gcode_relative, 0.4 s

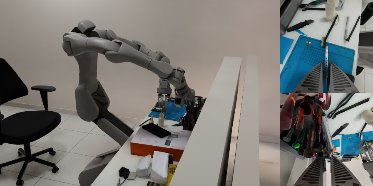R 674 14 167, 13 70 -71, -98 20 2, 23. L 458 195 25, 10 -36 -93, -97 -25 0, 21. Camera 964 -1665 852, -32 88 -34, 94 34 0

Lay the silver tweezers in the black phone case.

T1 G91 G1 X0.0 Y0.0 Z0.0 A0.0 B0.0 C0.0 S24.5
T2 G91 G1 X0.2 Y0.6 Z-4.6 A0.0 B0.0 C-0.4 S15.8
